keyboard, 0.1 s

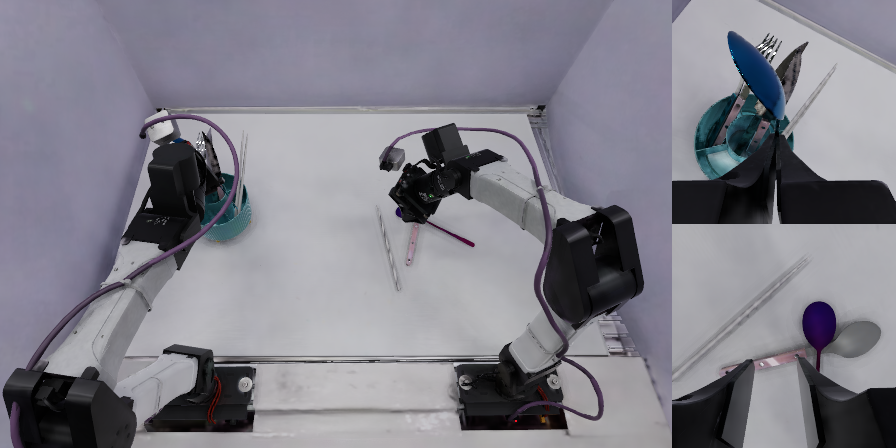R 166 755 466, -47 84 27, 48 -1 88, 35. L -259 612 476, -23 35 91, 89 -30 34, 2. Camera 857, 0 87 50, 100 0 0

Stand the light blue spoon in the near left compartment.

R> d13 f4 k2 l3 L> a11 r1 w1 k1 q3 l1 x2
